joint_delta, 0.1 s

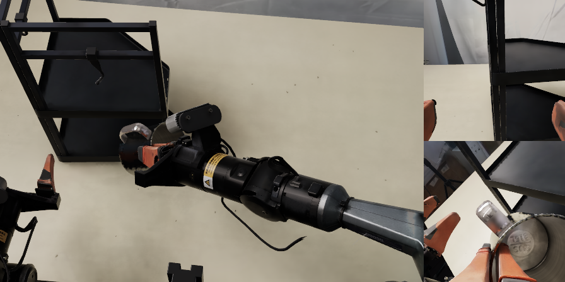R joints 65 80 -50 -3 -2 38, 190 88 246, 42 81 -41, 64 -59 -50, 5. L joints 3 -1 -1 1 14 0, 181 306 203, 99 3 -11, 2 -100 -7, 99. Camera -214 -48 944, 53 5 -85, 9 -100 0

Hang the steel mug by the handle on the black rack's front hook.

R478541501285330800495
